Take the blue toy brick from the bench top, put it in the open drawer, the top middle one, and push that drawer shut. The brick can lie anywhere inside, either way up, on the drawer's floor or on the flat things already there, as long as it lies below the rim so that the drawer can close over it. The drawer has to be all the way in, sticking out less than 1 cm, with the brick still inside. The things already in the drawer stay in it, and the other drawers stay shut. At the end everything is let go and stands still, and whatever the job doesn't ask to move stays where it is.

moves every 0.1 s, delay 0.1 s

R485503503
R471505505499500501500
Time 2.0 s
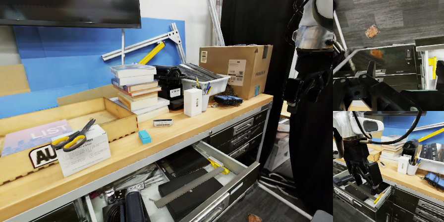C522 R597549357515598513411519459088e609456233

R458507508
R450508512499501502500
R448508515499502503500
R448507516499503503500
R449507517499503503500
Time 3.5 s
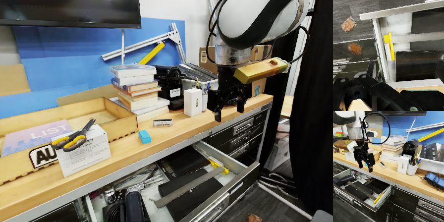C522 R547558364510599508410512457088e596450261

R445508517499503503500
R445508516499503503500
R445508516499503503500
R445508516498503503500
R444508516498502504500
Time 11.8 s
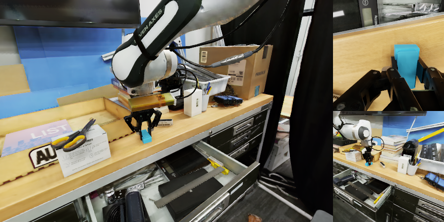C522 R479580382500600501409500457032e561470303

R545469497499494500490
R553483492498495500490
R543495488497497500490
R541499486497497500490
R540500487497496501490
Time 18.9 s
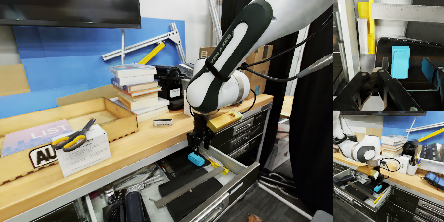C522 R533599380500600503419502442054e578461298

R534493450
R525495463
R524495465
R524495465501501503500
R527495462501501503500
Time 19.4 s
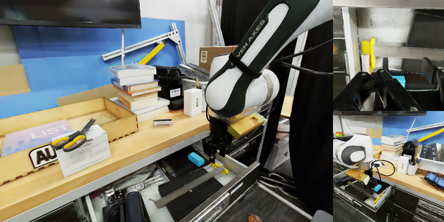C522 R544597365501600501419501441054e584455286

R522495470501501503500
R523494469
R524493467
R527494463
R522494471
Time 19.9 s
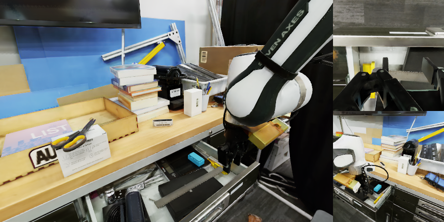C522 R552597352500600501419501441054e589451276

R522501472502501503500
R522509472502501503500
R522514472
R515520483
R506520496
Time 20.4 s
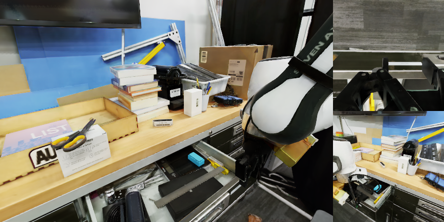C522 R560600341499600502419500441054e593450268

R500520506
R497520511
R497520511
R497518512
R496516513
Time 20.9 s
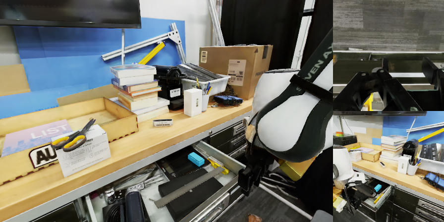C522 R561605339498600503419500441054e591451272

R496515513
R496514513
R496514513
R496512512
R497509510
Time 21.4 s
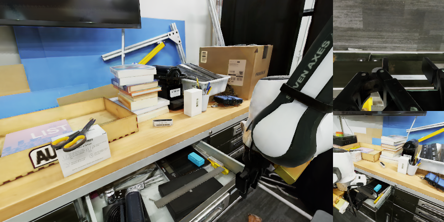C522 R560609341498600503419500441054e589452278

R497507509
R498505509
R498504509
R498504508
R498504507
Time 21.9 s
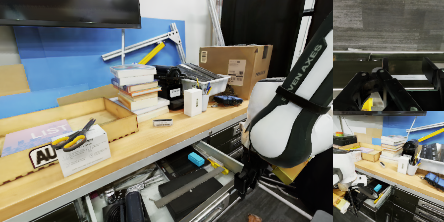C522 R559610342498600503419500441054e588452280

R499504505
R499503503
R500501501
hold
R500498499
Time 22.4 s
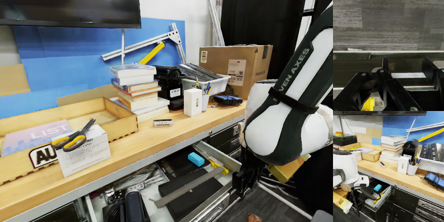C522 R559611343498600502419499442054e587453283

R500498499
R500498499
R500498499
R500498499
R500498499
R500498499
R500498499
R499498501
R497498504
R495499507
R492500510
R489500514
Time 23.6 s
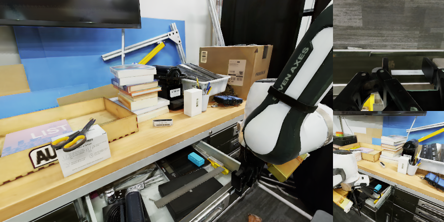C522 R558611345497600503419500442054e587453283

R487502516
R481502526
R475502534
R468503544502501501500
R463503551504501502500
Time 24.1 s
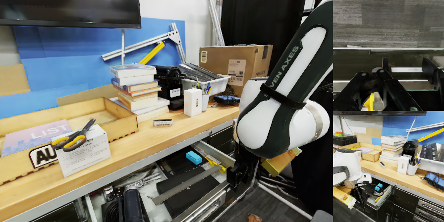C522 R555610350497600503419499441054e585454286

R465503548505501502500
R464503550509501504500
R463504551512501506500
R463505550514501507500
R462506551515501507500
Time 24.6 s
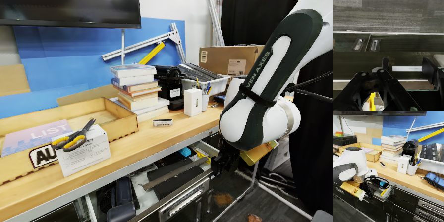C522 R546610363493599511419501441054e582458293

R461507551515502508500
R461507551515501508500
R462507550513501507500
R464507547511501506500
R468507542509501505500
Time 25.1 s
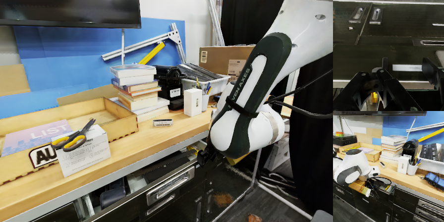C522 R535610377484595528419504442054e577463301

R472507536508501505500
R476507530506501504500
R482507522504502503500
R485507518502502502500
R487507516
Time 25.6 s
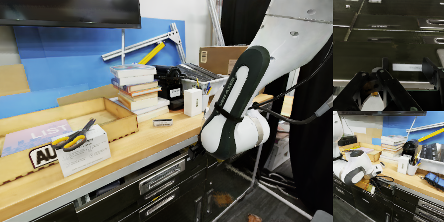C522 R528610387479591536419504442054e574467307

R487507515
R487507515
R487507515
R487507515
R488507514
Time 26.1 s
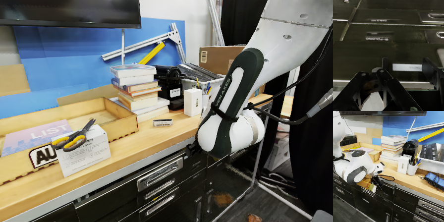C522 R526610390479590537419504442054e573469308

R490507511
R492507509
R493507507
R494507505
R494507505
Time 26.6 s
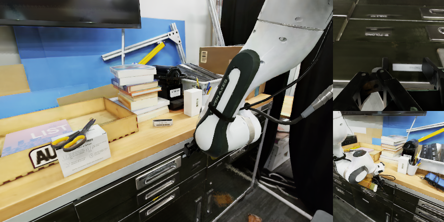C522 R525610392478590537418504442054e572470309

R495506504
R496506503
R498504502
R499502501
R500500500
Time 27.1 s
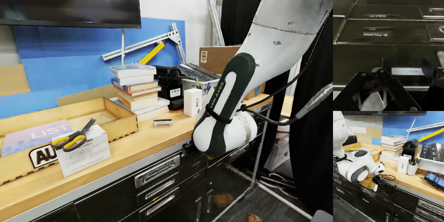C522 R524612393479591536418504443054e571471309

hold
R500498500
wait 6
R509489488
R517481476
R526472463
R534467452
R531474457
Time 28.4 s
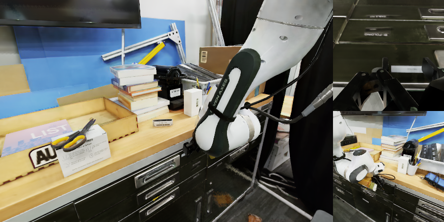C522 R526608390479591537418504443054e572468306

R524482465
R516491475
R511497481
R509500484
R508501486
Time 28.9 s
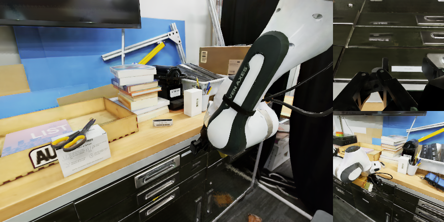C522 R530603384479591537418504444054e577462300

R507499489
R505498492
R503497496
R501498499
hold
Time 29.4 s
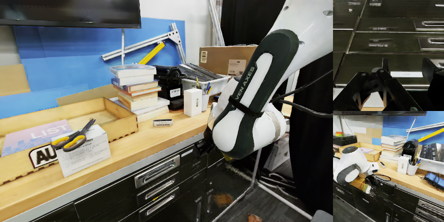C522 R532603381479591537417504444054e578461299

R499501502
R499502502
R499502502
R499502502
R499502502
R499502502
R499502502
R499502502
R499502502
R499502502
R499501502
R499501502
hold
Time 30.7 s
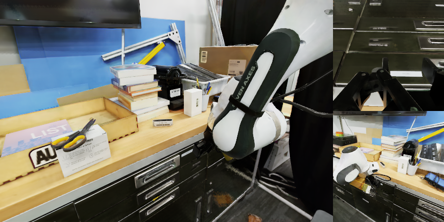C522 R532603381479591537418504443054e578461299

hold
hold
hold
hold
hold
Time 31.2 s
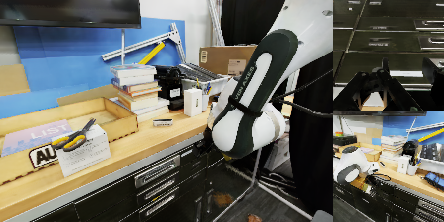C522 R532603381479591537418504443054e578461299

done
